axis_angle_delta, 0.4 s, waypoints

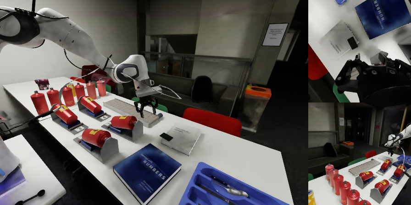R 615 -353 183, 0 -25 -97, -86 50 -13, 67. Camera 107 -782 570, 72 56 -41, 62 -79 2

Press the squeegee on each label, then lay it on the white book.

position: 5.5 -10.0 -4.3; rotation: -0.11 0.31 0.94 26.8; gripper: 6.7
